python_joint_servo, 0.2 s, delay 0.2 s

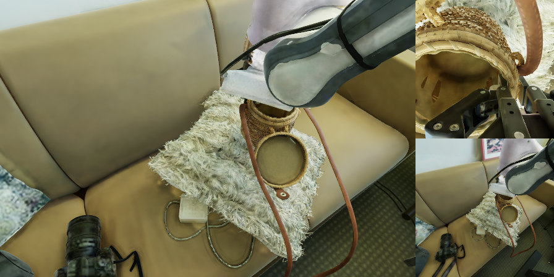R joints 9 48 -6 -99 -14 157 69, 704 32 260, 20 -15 -97, 79 62 6, 15. Camera 389 382 679, 50 -36 -78, -54 -84 4
arm.servo_j([0.164, 0.846, -0.108, -1.722, -0.250, 2.740, 1.208])
arm.gripper.move(0.015)

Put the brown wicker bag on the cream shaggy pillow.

arm.servo_j([0.232, 0.888, -0.125, -1.682, -0.266, 2.725, 1.263])
arm.gripper.move(0.000)
